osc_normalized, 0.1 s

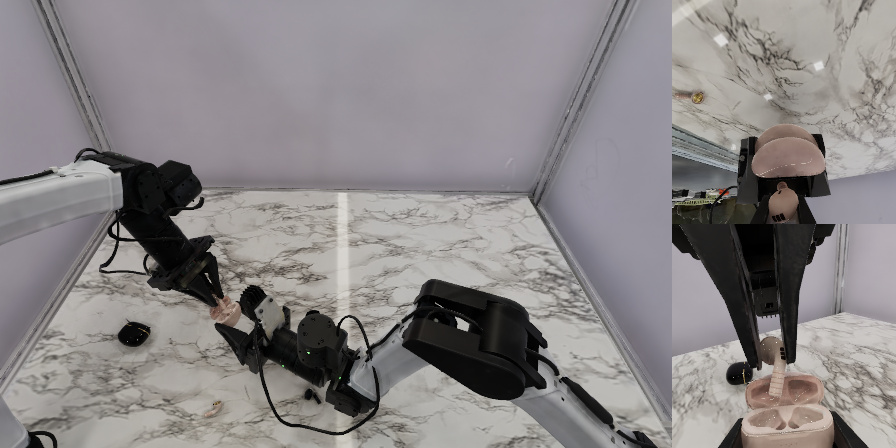R 257 165 95, 48 88 5, 88 -48 -2, 49. L 263 189 144, -17 -49 -86, 91 -42 6, 15. Camera -158 -6 673, 75 -1 -66, 0 -100 2

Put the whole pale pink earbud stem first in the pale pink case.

[0.002, 0.005, 0.003, -0.001, 0.004, -0.054, 0.19, -0.003, -0.001, 0.011, 0.108, -0.058, 0.005, 0.70]
